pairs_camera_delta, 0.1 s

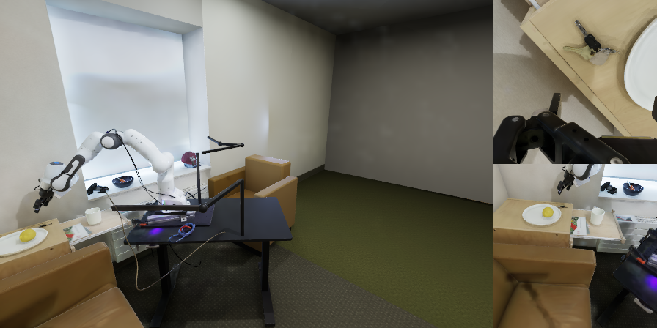R -1343 298 1481, -44 88 17, 21 28 -94, 89. Camera 817, 0 -96 -27

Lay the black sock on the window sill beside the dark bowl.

done
